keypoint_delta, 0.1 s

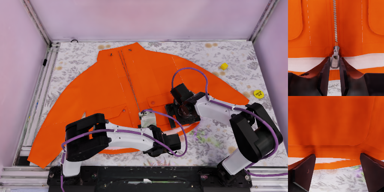R 151 942 403, -11 96 26, 96 4 28, 80. L -4 938 339, -18 71 68, 97 2 23, 15. Camera 971, -1 86 50, 100 2 0

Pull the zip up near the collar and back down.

R501517499504504504514496503 L503498492480495501509496506
